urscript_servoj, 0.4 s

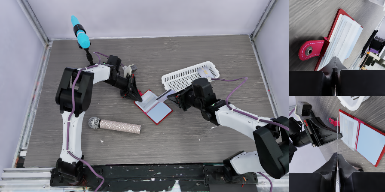R joints 26 79 34 8 -8 84, 306 -84 109, 65 48 -60, -47 -37 -80, 0. L joints -17 130 85 -33 53 -16, 349 52 22, -12 -80 -58, -6 -58 81, 0. Camera -166 14 960, 49 2 -87, -1 -100 -2
servoj([0.4612, 1.3751, 0.5981, 0.1311, -0.1317, 1.4593]) # right
rq_move(254) # right
servoj([-0.2943, 2.2753, 1.4796, -0.5722, 0.9287, -0.2733]) # left
rq_move(255) # left

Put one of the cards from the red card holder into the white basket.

servoj([0.2773, 1.4854, 0.8381, -0.1880, -0.1836, 1.3931]) # right
rq_move(255) # right
servoj([-0.3016, 2.2432, 1.5110, -0.6410, 0.8925, -0.2794]) # left
